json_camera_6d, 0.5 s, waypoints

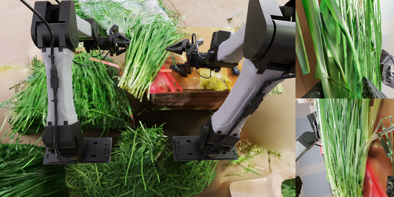R 95 -166 658, -88 -18 44, 26 59 76, 94. L -86 -249 747, 99 0 17, 15 -43 -89, 39. Camera 859, 2 -44 -90
{"right": {"position": [0.095, -0.166, 0.658], "rotation": [0.402, -0.783, 0.475, 0.256, 0.594, 0.762], "gripper": 0.094}, "left": {"position": [-0.086, -0.249, 0.747], "rotation": [-0.076, -0.903, 0.424, 0.148, -0.430, -0.890], "gripper": 0.039}}

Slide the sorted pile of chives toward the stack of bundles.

{"right": {"position": [0.106, -0.187, 0.658], "rotation": [0.561, -0.732, 0.387, 0.243, 0.593, 0.768], "gripper": 0.094}, "left": {"position": [-0.092, -0.237, 0.765], "rotation": [-0.095, -0.888, 0.451, 0.185, -0.461, -0.868], "gripper": 0.035}}
